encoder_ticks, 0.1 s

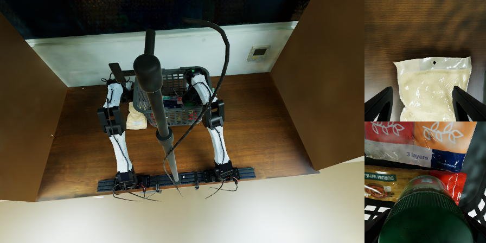R joints 15 138 136 -93 -11 16, 423 -110 128, -13 17 -98, -3 -99 -16, 73. L joints 3 137 125 -62 6 6, 529 272 92, 27 -9 -96, -5 -100 8, 64. Camera -164 -29 1014, 47 -3 -88, -8 -100 -1
2214,3623,3592,991,1925,2226,73,2084,3609,3467,1342,2111,2111,64

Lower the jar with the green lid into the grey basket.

2213,3628,3606,995,1924,2225,86,2084,3609,3467,1342,2111,2111,21
